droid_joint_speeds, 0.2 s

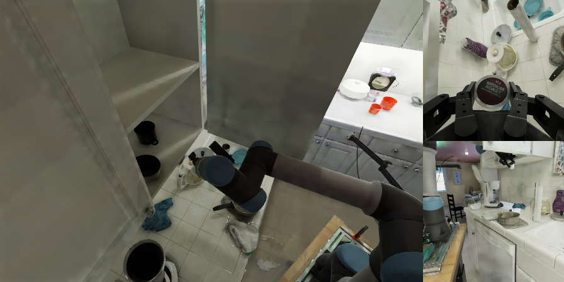R joints -155 -84 85 -122 -117 96, 567 291 440, 61 -22 -76, -79 -27 -56, 45. Camera 156 572 1096, 54 -44 -72, -63 -77 0

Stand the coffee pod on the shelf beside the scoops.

[0.03, 0.14, -0.62, 0.18, -0.17, -1.42, 0.94]
